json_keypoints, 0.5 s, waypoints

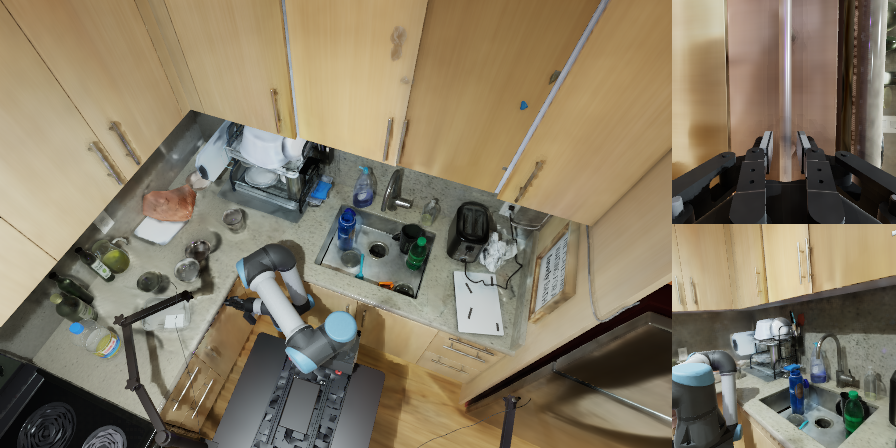R 85 588 82, -8 97 -23, 2 24 97, 23. Camera -444 -110 1876, 52 15 -84, 28 -96 0
{"arm": {"points": [95.1, 471.8, 110.0, 84.9, 582.9, 61.1, 85.7, 593.1, 102.9]}}

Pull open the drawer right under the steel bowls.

{"arm": {"points": [96.8, 462.1, 114.3, 79.1, 565.9, 52.9, 80.6, 581.1, 93.2]}}
